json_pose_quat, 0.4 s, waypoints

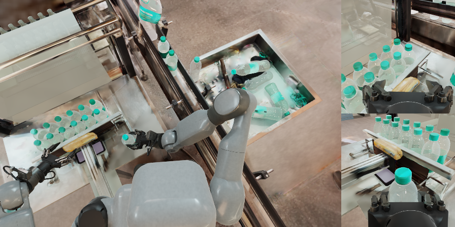R 330 181 153, 21 79 -58, 97 -25 0, 60. L 291 443 271, 74 -32 -59, -41 -91 -1, 89. Camera 66 -44 1214, 35 -2 -94, -8 -100 -1
{"right": {"position": [0.330, 0.181, 0.153], "rotation": [0.281, -0.703, -0.542, -0.365], "gripper": 0.060}, "left": {"position": [0.291, 0.443, 0.271], "rotation": [0.090, 0.872, -0.187, 0.444], "gripper": 0.089}}

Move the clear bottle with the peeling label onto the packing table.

{"right": {"position": [0.331, 0.182, 0.148], "rotation": [0.280, -0.702, -0.543, -0.365], "gripper": 0.050}}
